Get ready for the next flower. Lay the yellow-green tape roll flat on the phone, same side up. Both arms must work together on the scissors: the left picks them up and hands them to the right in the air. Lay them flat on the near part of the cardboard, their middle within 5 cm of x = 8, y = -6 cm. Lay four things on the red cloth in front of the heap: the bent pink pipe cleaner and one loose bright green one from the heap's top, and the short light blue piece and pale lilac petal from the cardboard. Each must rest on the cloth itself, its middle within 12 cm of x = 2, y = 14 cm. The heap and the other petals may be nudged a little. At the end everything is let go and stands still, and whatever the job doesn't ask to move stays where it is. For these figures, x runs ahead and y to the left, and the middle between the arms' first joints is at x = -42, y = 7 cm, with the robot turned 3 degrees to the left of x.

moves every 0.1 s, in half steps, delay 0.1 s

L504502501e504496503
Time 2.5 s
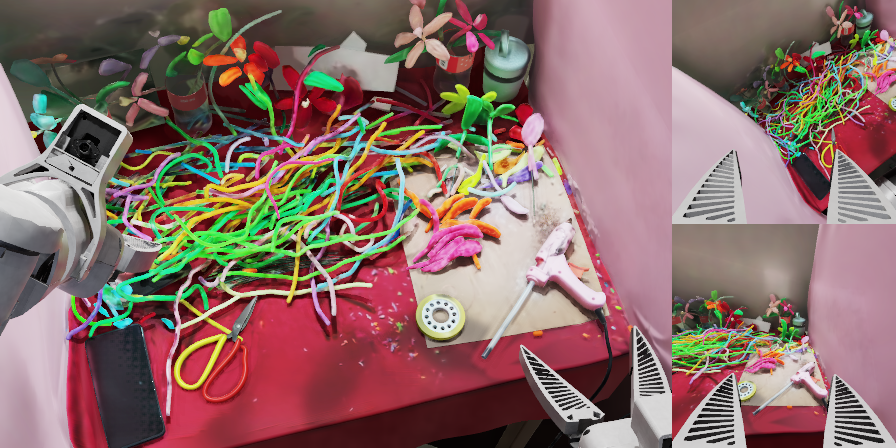C558 R570716348481534592598503519119e576679184 L444663354490581558588534467119e407586245

L512508502498502502500e513484508
L525516506493506503500e528468517
L535522510491508505500e542454526
L538526513489508506500e558444530
L542530515489510506500e571438533
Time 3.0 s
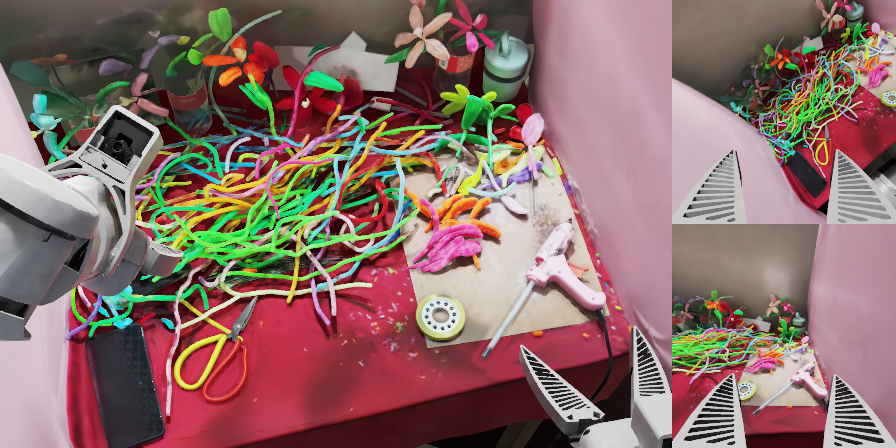C558 R570716348481534592598503519119e576679184 L449668355491584553586533462119e413581248

L542534517488510508500e585438535
L538536515488512512500e599440535
L530538515487512514500e612444536
L522538514487512514500e616452532
L514534515487514516500e621464529
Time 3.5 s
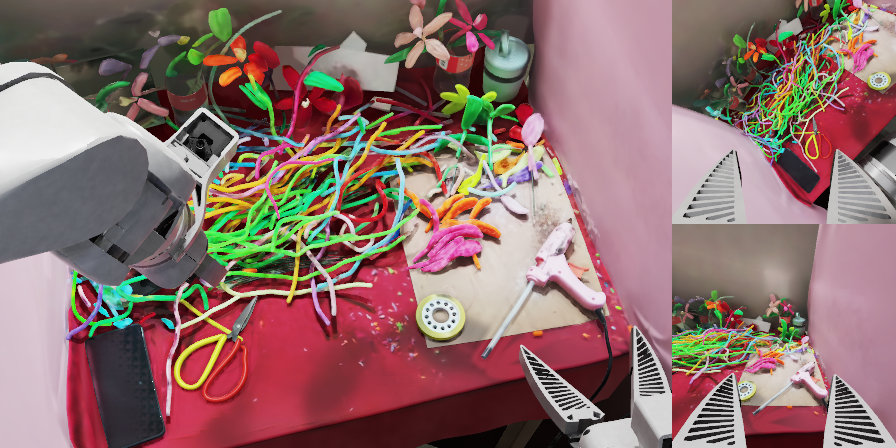C558 R570716348481534592598503519119e576679184 L459679358490590543579534449119e435567256

L506530511487514516500e622474525
L498524510487512516500e614484520
L493518507489512516500e605494516
L489514504491512517500e593500512
L489508502491510515500e578504509
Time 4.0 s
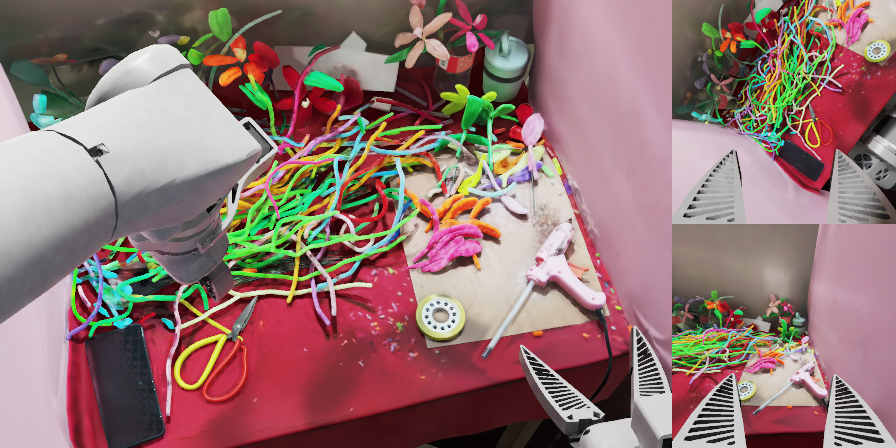C558 R570716348481534592598503519119e576679184 L459686359483593534569536437119e461562262

L491504503494506511500e557506508
L493502503497504508500e534504504
L495500503e516502501
hold
L500498502
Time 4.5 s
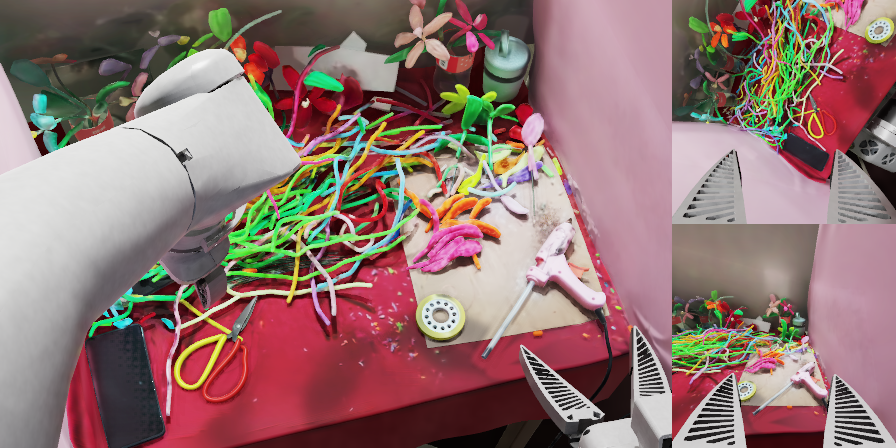C558 R570716348481534592598503519119e576679184 L458688359478593531564537433119e472563263

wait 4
R497506504500500502500e501508504
R485522516497502508500e507530517
R468544531492502513500e516560537
R446564543487500514500e520586560
R426574554485496514500e524602583
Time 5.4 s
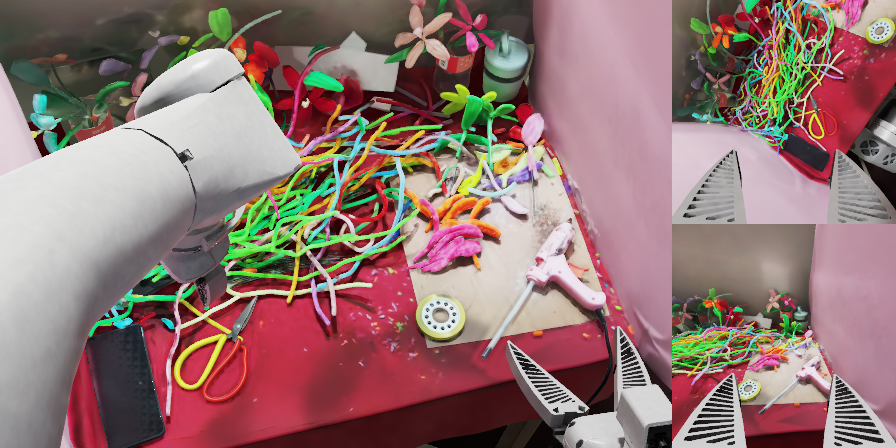C558 R566723351480537591598510518119e578687190 L458687359478592531564538433119e472563263

R411578560482492509500e527608604
R406576563482488501500e528604622
R410570562483484493500e527594635
R427560558487482483500e525578638
R448546554490482478500e522560634
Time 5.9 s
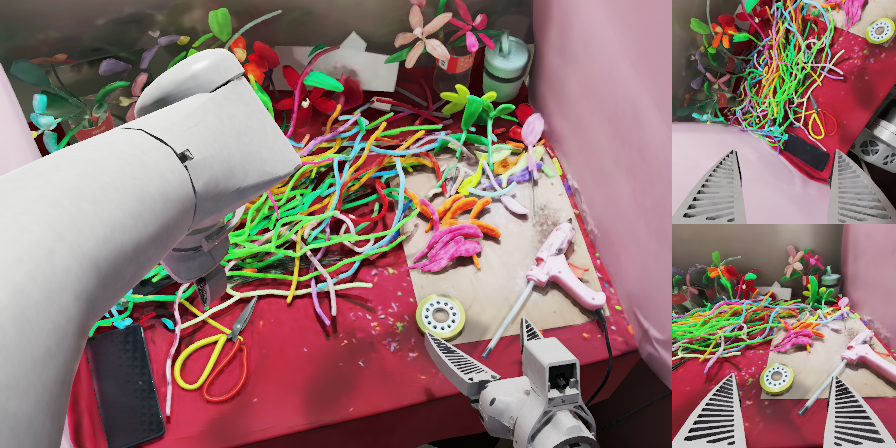C558 R544743364471552581596516524119e584710215 L458687359478592531564538433119e472563263

R467532549492484476500e518542621
R485518540496488479500e514528598
R495506528498494486500e508514560
R500502514499498494500e503506527
R499500504
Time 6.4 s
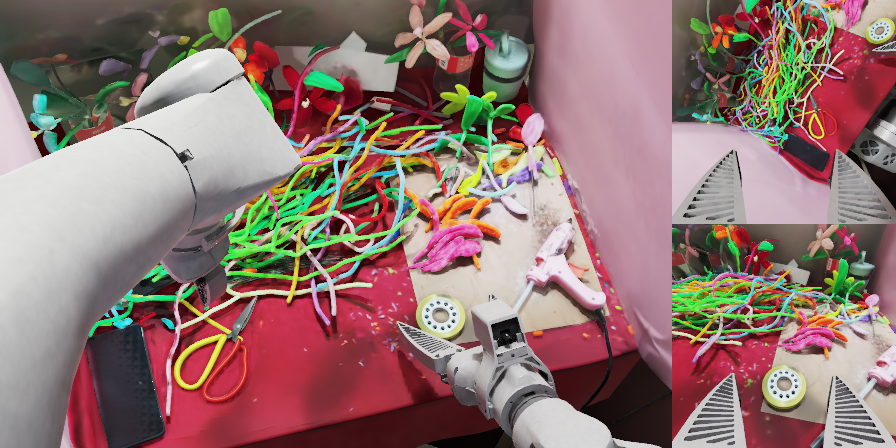C558 R537750373472561575594503533119e588718237 L458687359478592531564538433119e472563263

hold
hold
hold
R499514506500500500465
R498526512500500500465
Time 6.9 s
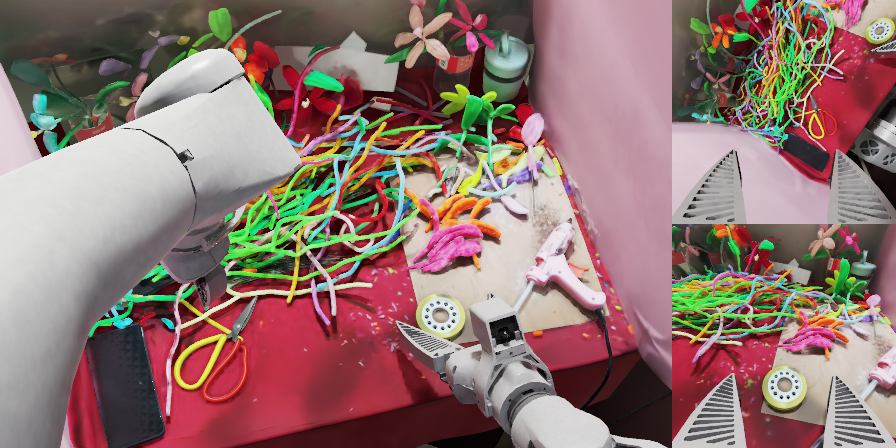C558 R537751373472561574594503533109e588718238 L458688359478592531564538433119e472563263

R496526511500500500484
R497522508
R495514503e518496499
R496510499e518496499
R500504502
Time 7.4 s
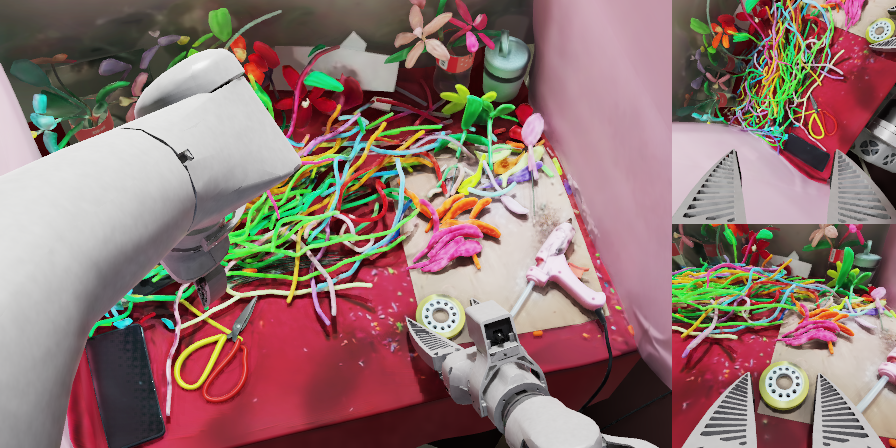C558 R537756375473561574594503533082e590718239 L458688359478592531564538433119e472563263

hold
R498500500500500500467
R498500500500500500467
R494502497500498502485
R494502497500498502488
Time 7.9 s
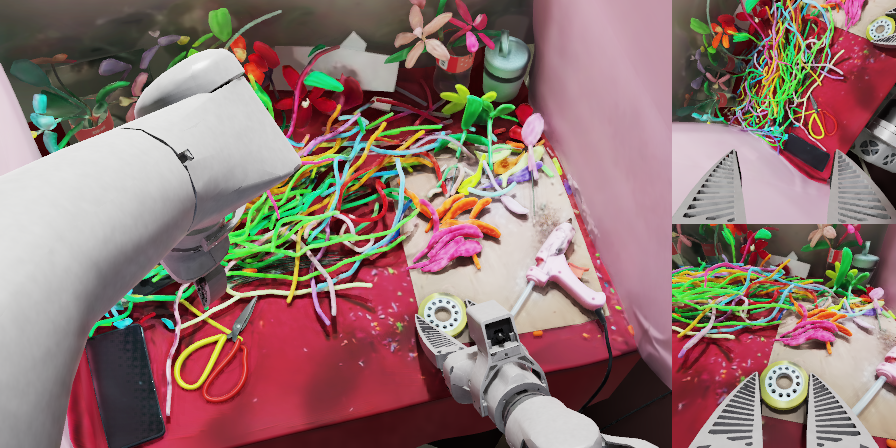C558 R537756375473561574594502533062e591718239 L458688359478592531564538433119e472563263

R498502498500500500488
R500502498500500500488
R500488498
R500476498
R502460502
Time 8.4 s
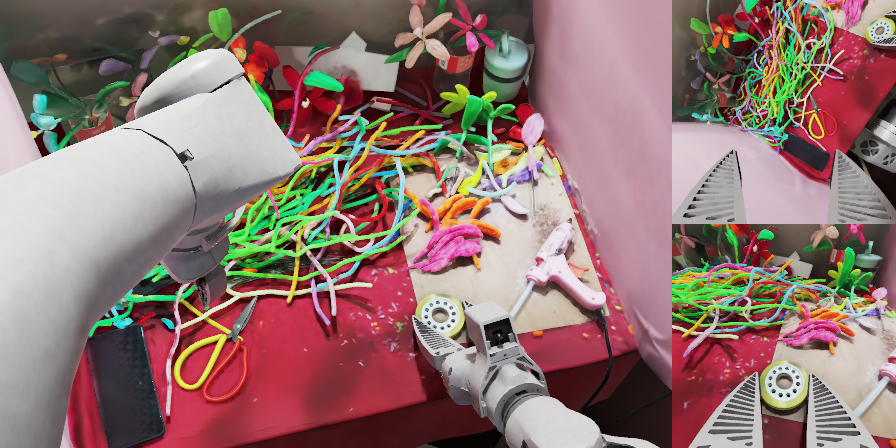C558 R536755374472561574594503533062e591718239 L458688359478592531564538433119e472563263

R503450507
R501464506
R501482504
R501492504
R503494505
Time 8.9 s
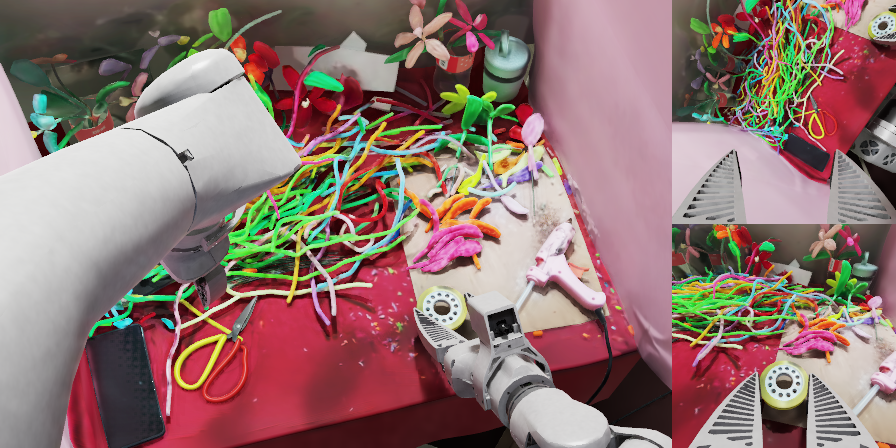C558 R536749374472561574594503533062e588719242 L458688359478592531564538433119e472563263

R503494505
R504496503
R502496502
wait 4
R475492494504494501490
R449486487508488503490
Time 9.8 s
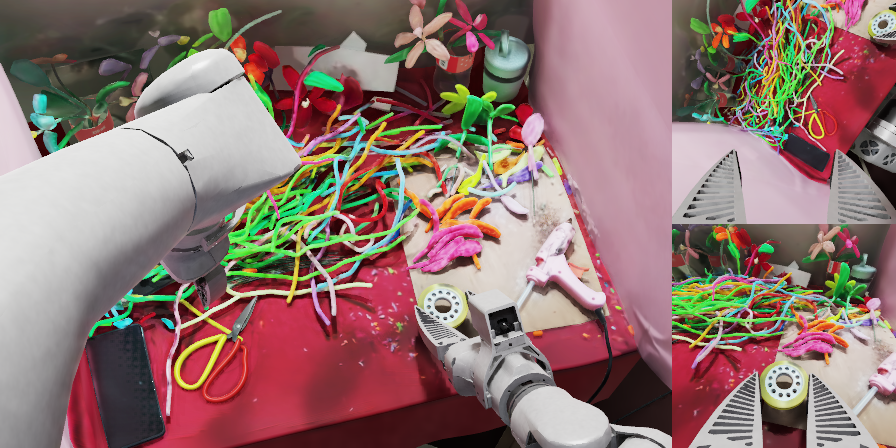C558 R535748375471560574594502534062e589719242 L458688359478592531564538433119e472563263

R412480479511478506490
R389480471513472506490
R376484468511470504490
R375488472508472503490
R372492476504472503490
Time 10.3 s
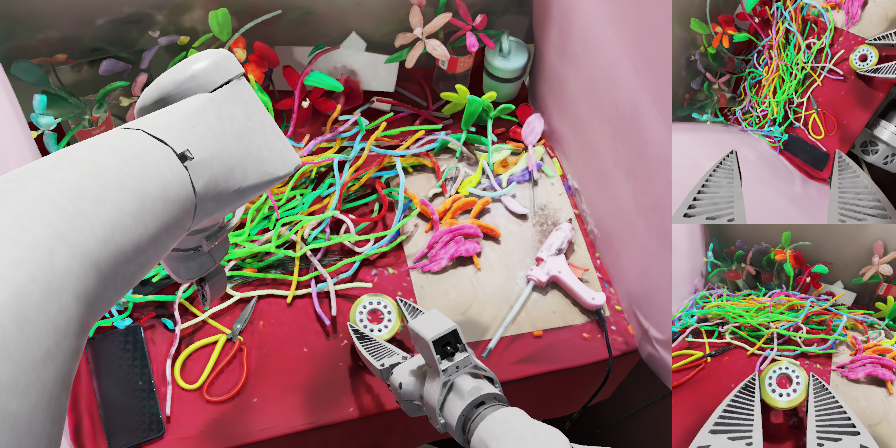C558 R510744368454553571585503553062e593718243 L458688359478592531564538433119e472563263

R372496476502474500490e477510563
R372500476500474498490
R372500478500474498490
R370500478500474498490
R370500478500474498490
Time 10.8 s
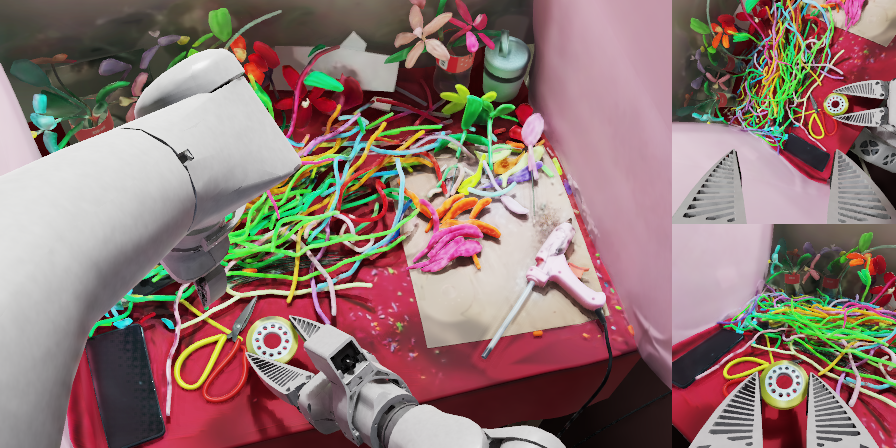C558 R473745359437553556568503573062e584720259 L458688359478592531564538433119e472563263

R368502477500476498490
R368504477498476498490
R366508475498476498490
R368510475498478498490
R394516482497484495490
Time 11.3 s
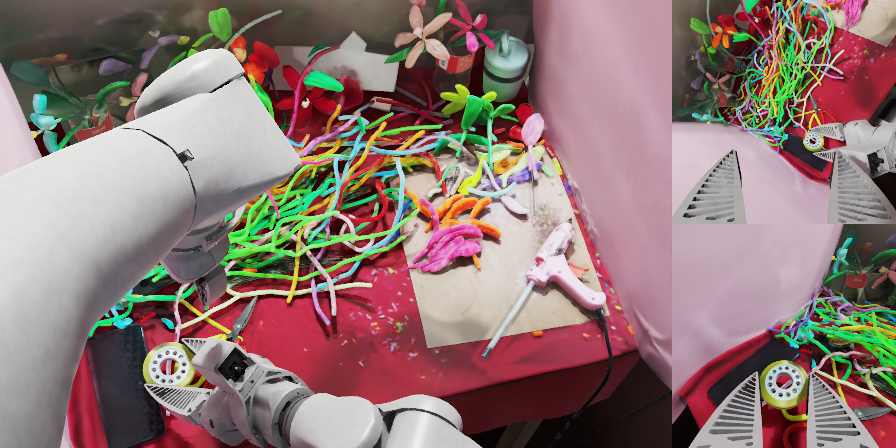C558 R444748352429556542553503585062e570719272 L458688359478592531564538433119e472563263

R421522488495488491490
R459526493497494491490
R484528497
R498522498e506498511
R498512498e508498514
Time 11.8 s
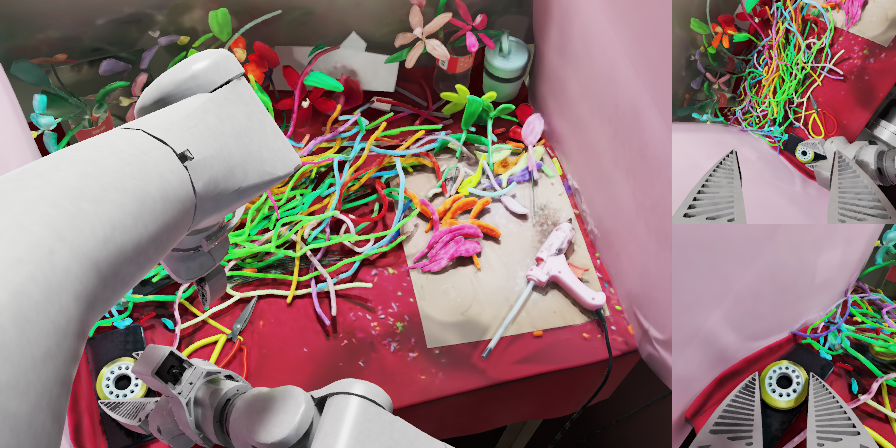C558 R430754349429561536547503588062e559715278 L458688359478592531564538433119e472563263

R499506504500500500519
R498504502500500500519
R498502498500498500514
R496502497
R497502495
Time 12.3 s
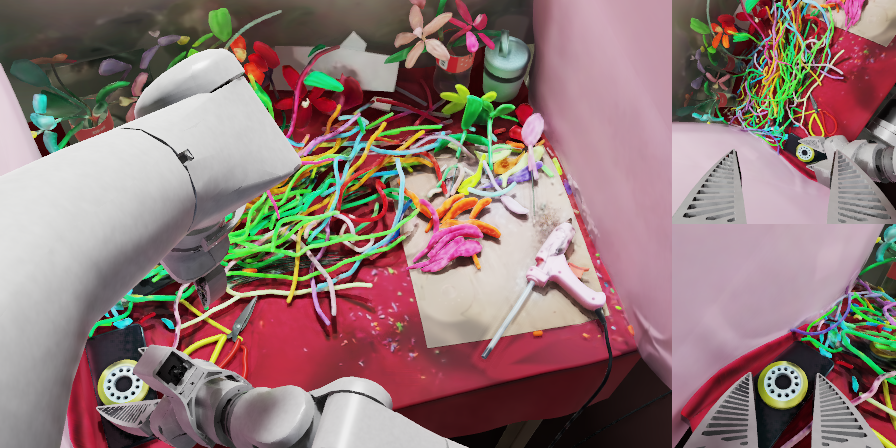C558 R431755350429561536547502588079e560715280 L458688359478592531564538433119e472563263

R497502495
R497502495
R498502498
hold
hold
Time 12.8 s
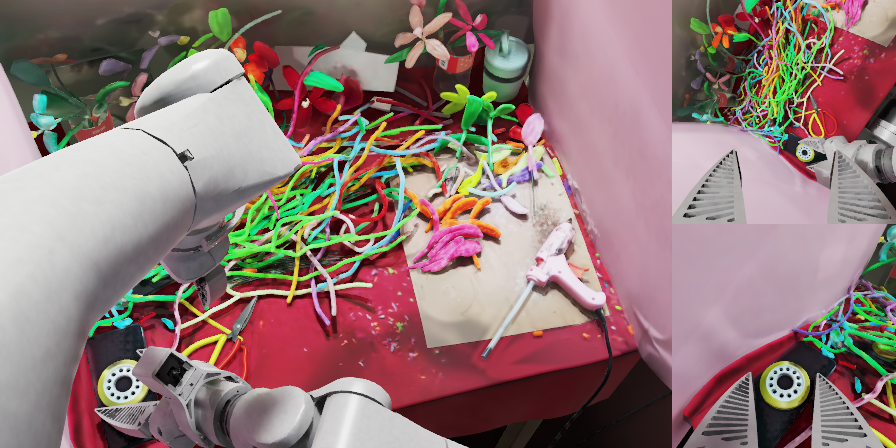C558 R430755349429561535546503589079e561715279 L458688359478592531564538433119e473565266

hold
R504480499500502500500 L497522504492500501485
R509462497 L495546505483502503485
R536446492506512503500 L489582506470504507461
R564442485509520506500 L487606506462504510469
R595458480511526506488 L487624504458504511460
R616472486515532509488 L487634504458506511469
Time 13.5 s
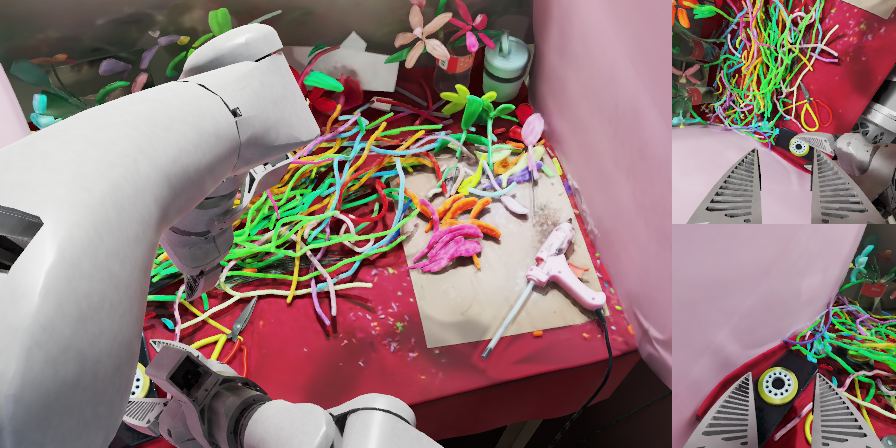C558 R439743348431556546555500584076e564717272 L456703361474596512559526424063e476575282

R626486487515536509480e597518395 L491638503460506509465
R626490487514536511487e603506400 L494638499462504508483e516652604
R627490492517536509481 L498638498468504507495e508652585
R628492488515534509487 L501644492475500506500
R620492486512532510482 L501628492481500505500
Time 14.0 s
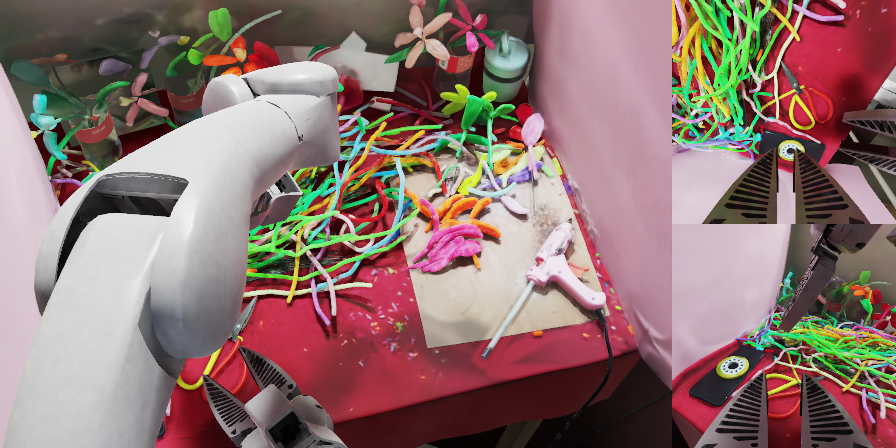C558 R470736348445541573578494562041e585720248 L452734364466593485554507416021e482607307

R616492488514532511489e562468399 L505614493486502502500
R591496489511526508489e536470411 L507590493492502499500e495592517
R569504488505520505494 L507574493e488568512
R539504495502510500500 L500542490
R515504496 L499518494
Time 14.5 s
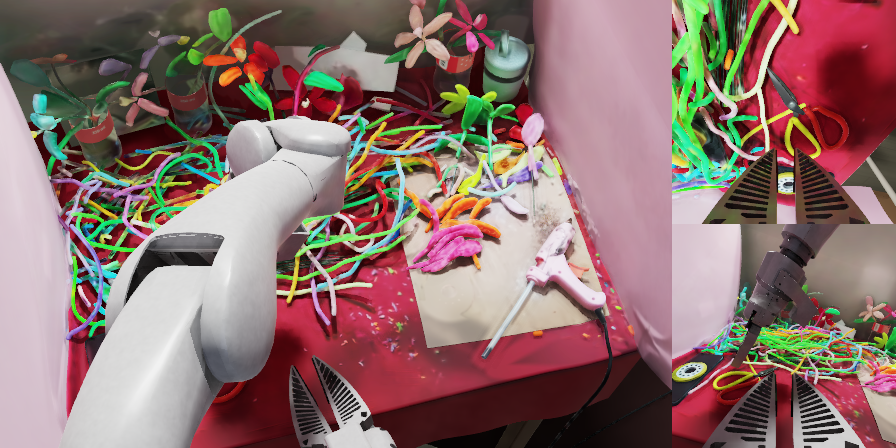C558 R492733346460529587590494543020e598714230 L453756363464591478553501415021e485632313

R506500501e496498487
R506502501e494498487
R504502499
R504502499
R504500501
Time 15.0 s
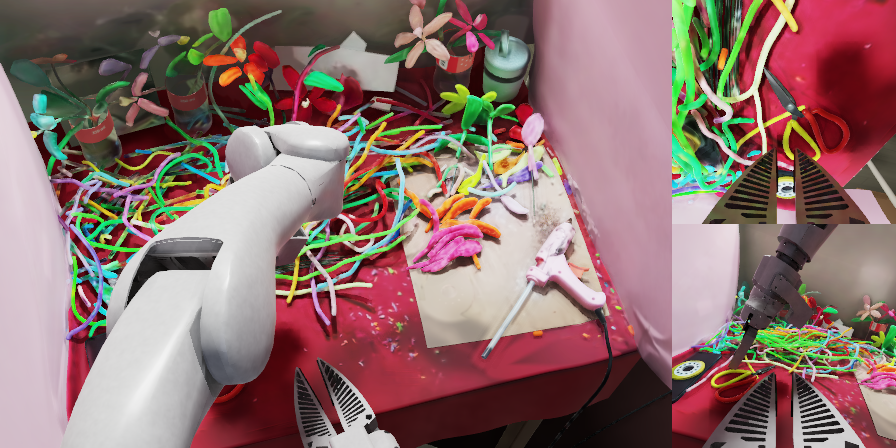C558 R493734346461529587590494543020e598713228 L452757363464591478553500415021e484633313

hold
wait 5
L500502500
L500504500
L500506498
L500506500498498502500
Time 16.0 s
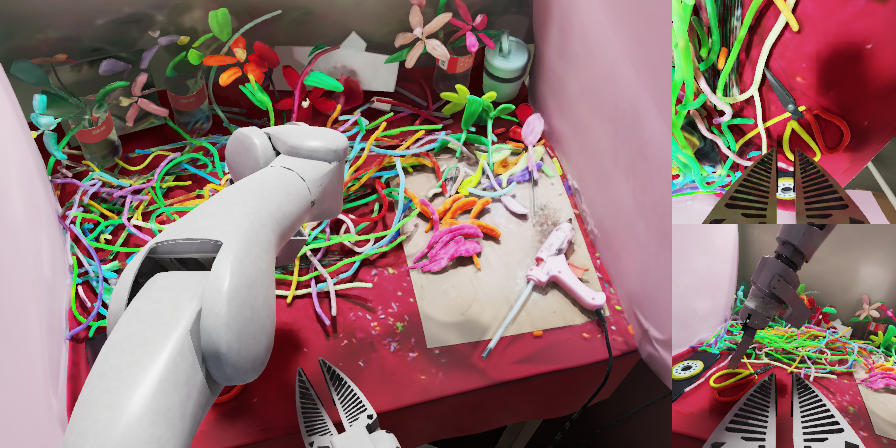C558 R494734346461530587590494542020e598713228 L452758362465591478554500416021e484634313

L498506500e489514504
L502510498e485506506
L495510491
L497508495
L500506498
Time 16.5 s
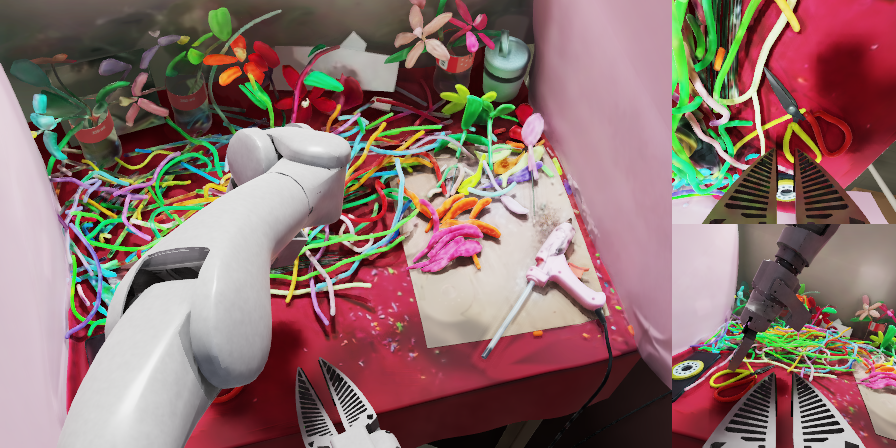C558 R494734346461530587590494542020e598713228 L452759362464590476555500416021e483637314

L500506500
L500506500
L500506500
L500506502
L500506502
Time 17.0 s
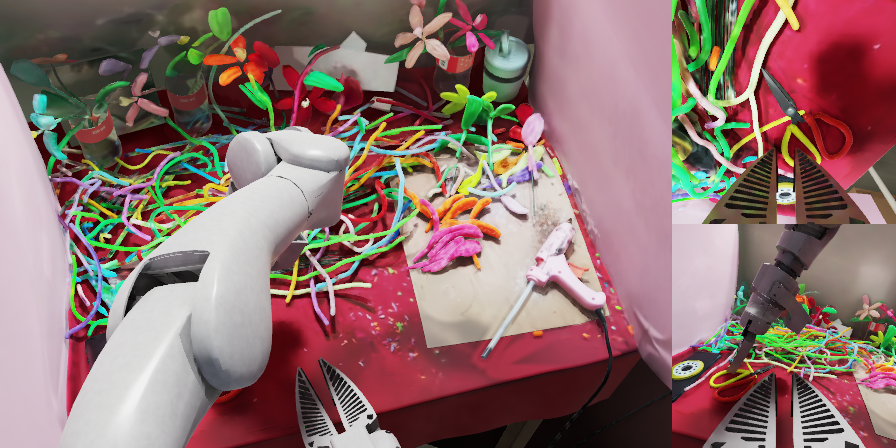C558 R494734346461530587590494542020e598713228 L452760362464590476555500416021e483638314

L500506500
L500506502
L500506502
L502506502
L502506502
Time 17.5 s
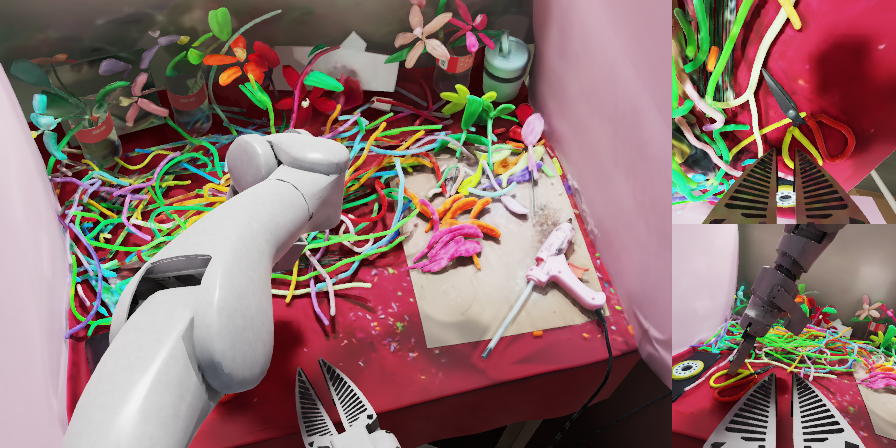C558 R494734346461530587590494542020e598713228 L452761362464590476555500417021e483639314

L500506500e494500501
L500506500e493500503
L499506496
L500500500
hold
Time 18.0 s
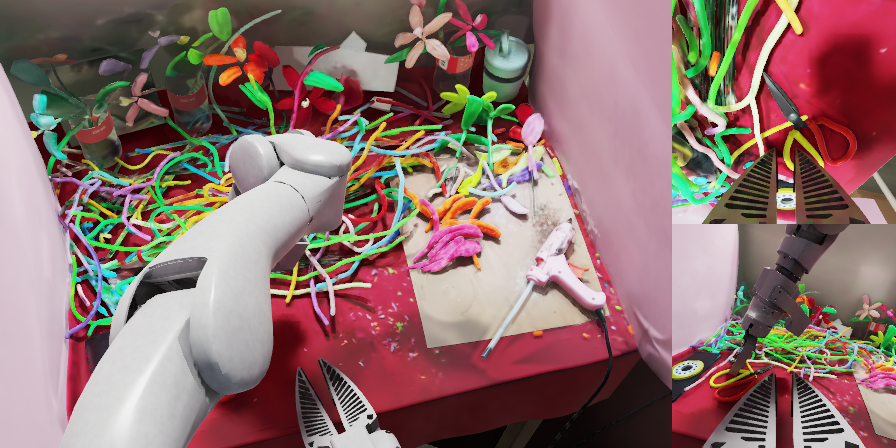C558 R494734346461530587590494542020e598713228 L452762363464590476555500416021e482640314

hold
hold
L500500502500502500485
L500500500500500500485
L500500500502500500494
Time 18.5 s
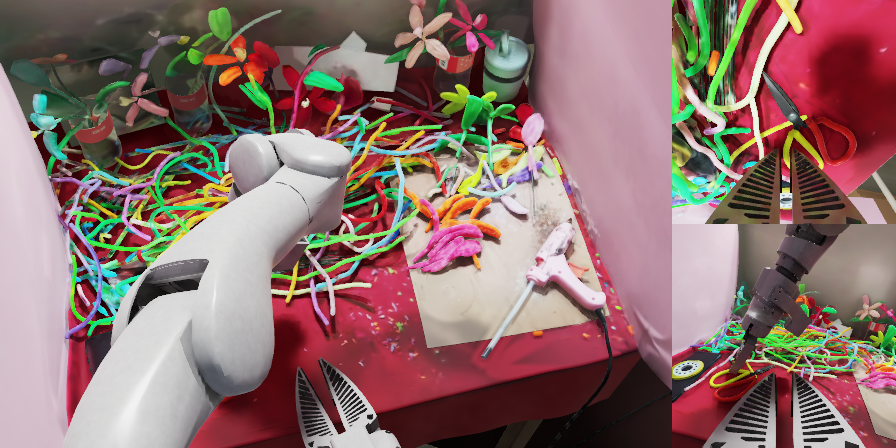C558 R494734346461530587590494542020e598713228 L453762363464590476555500416007e483640314

hold
hold
hold
L500496498
L500490500
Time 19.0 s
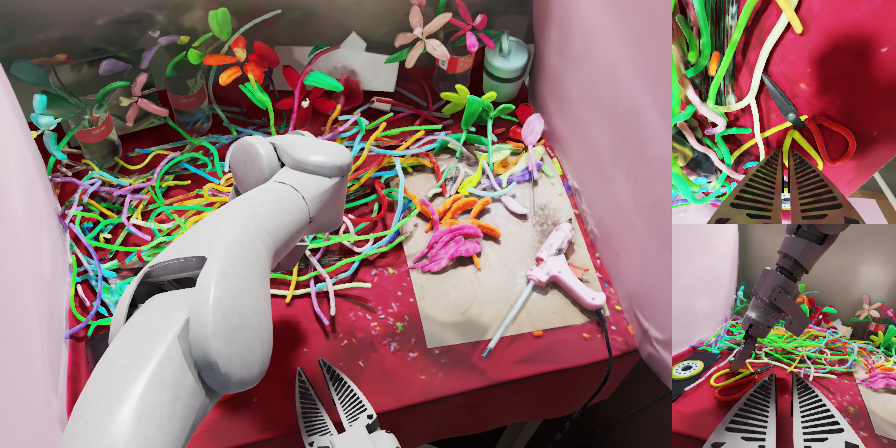C558 R494734346461530587590494542020e598713228 L452762363464590477554500416007e482639314

L500492502
L500496500
hold
hold
hold
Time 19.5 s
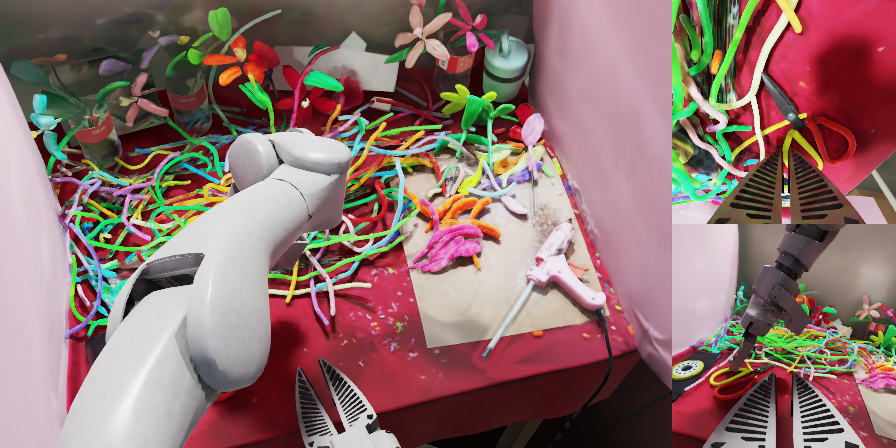C558 R494734346461530587590494542020e598713228 L453761363464590477555500416007e482638314

hold
hold
hold
L493496485
L485494467
L490464474502496500500
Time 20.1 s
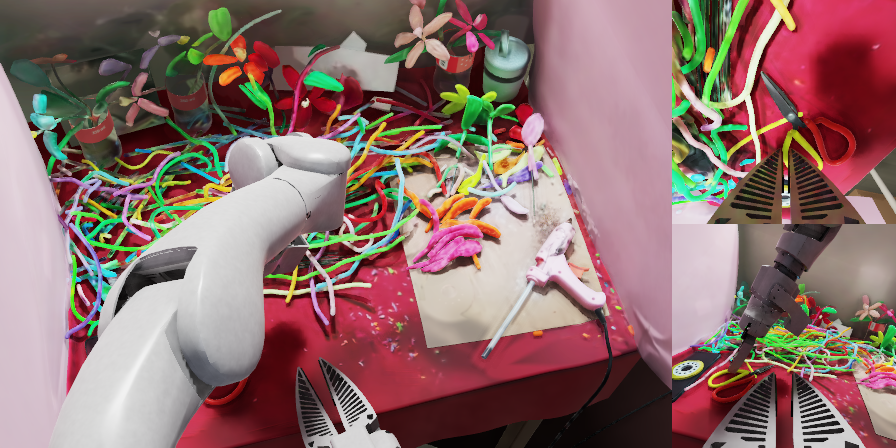C558 R494734346461530587590494542020e598713228 L452761360464591477554500416007e480635314

L502438488504492501500
L531436495514482500500
L556444491524472500500
L560448484526466500500e496436485
L557448486526464500500e516432476
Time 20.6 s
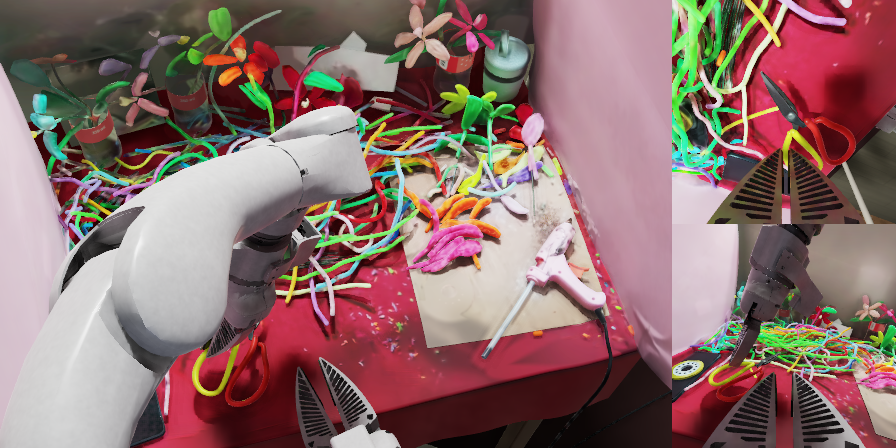C558 R494734346461530587590494542020e598713228 L461750356469593482566507425006e475620313

L558450494526468500500e533432471
L559450498526470500500e542430467
L542460505520480501500e535448474
L520470512514488502500e523470482
L502486514508498503500
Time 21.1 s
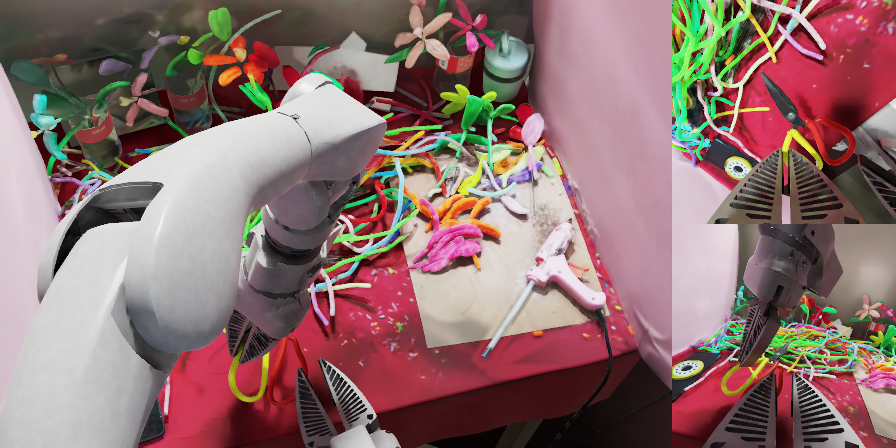C558 R494734346461530587590494542020e598713228 L471743353473595488579515441006e479609309

L499498508
L499502504
L499502504
L499502504
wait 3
R491504519
R483508538
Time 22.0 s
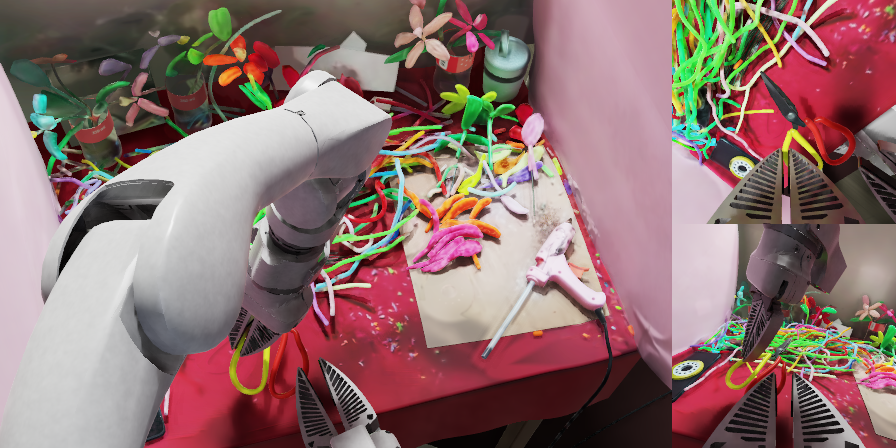C558 R493734346461530587590494542020e597714228 L471742354472595490579518442006e480608308

R480510543
R483510538e460512507
R487514528e468506498
R491520517
R497512508
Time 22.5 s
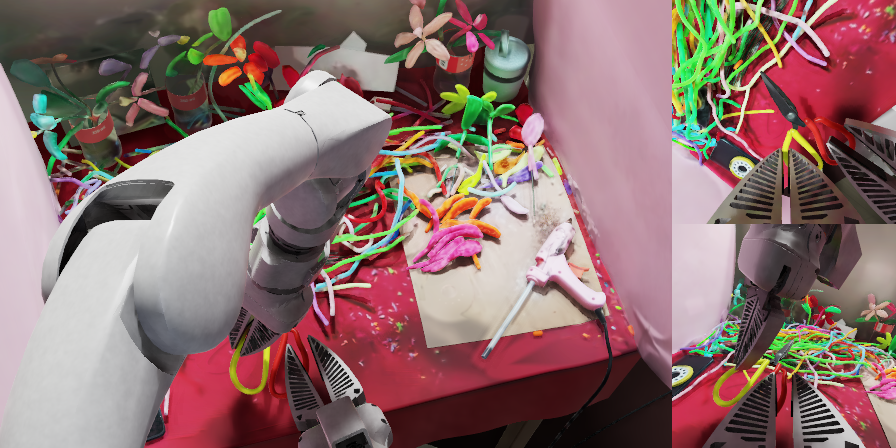C558 R490738354461530587590494542020e590716231 L471742354472595490579518442006e480608308

R499500506
R497498504500500500480
R499498504500500500480
R498500502500500500495
R498500502500500500495
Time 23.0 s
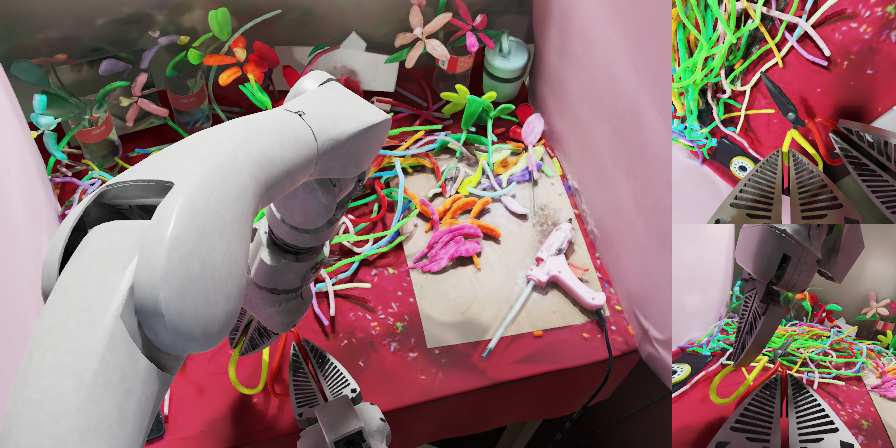C558 R490738355462530587590494542006e590716231 L471742354471595490579518442006e480608308

R498500502500500500495
hold
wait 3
L502500498500500500516
L502500498500500500516
L500498500500500500511
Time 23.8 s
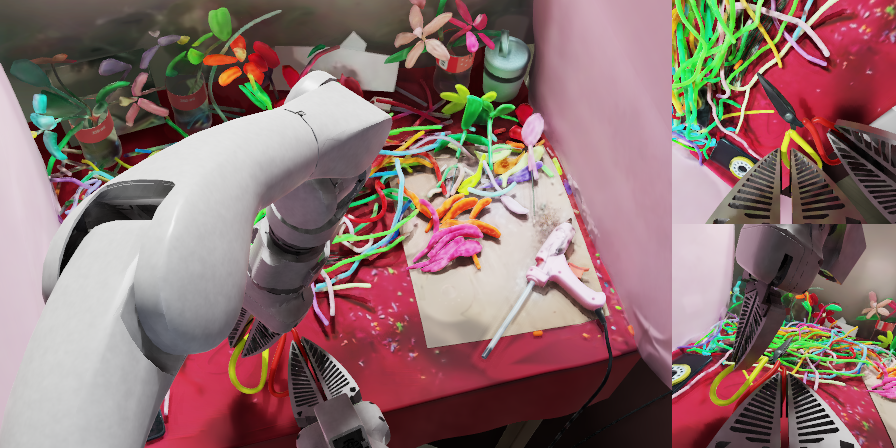C558 R490738355461530587590494542005e589716231 L471742354472595490579518442019e480608308

hold
hold
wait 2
L496476497
L495452493
L473434526510500502500
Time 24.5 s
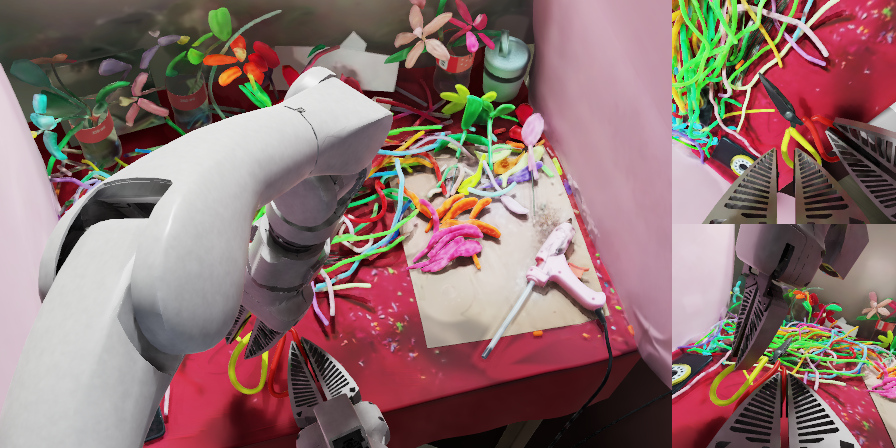C558 R490738355461530587590494542005e589716231 L471737354472595490579518442021e479604307

L453426559520500503500
R523502506498508502495 L441420583526500504500e489444472
R547506512494514501495 L438416589528500505500e493450470
R584512521489522502495 L438414591528500505495
R605516526487528504495e478486452 L438418587526500504495
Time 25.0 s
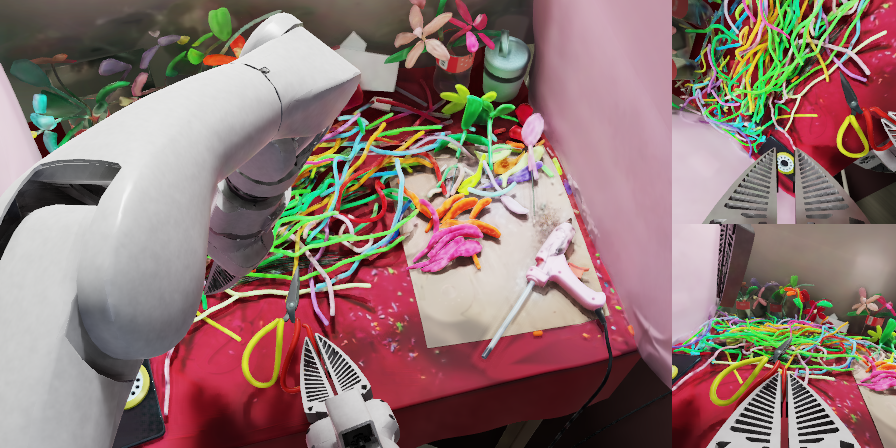C558 R496739358467532589593495536005e588716229 L458720370468594507578531445020e476594302

R617518526485532504495e464484447 L450438566520500503500
R618522522483534503495 L465452551516498501500e505480485
R622522525485536504495 L483474528508498499500e516488489
R621522527485536504495 L500488512
R619526527485536506495e424490483 L503498505
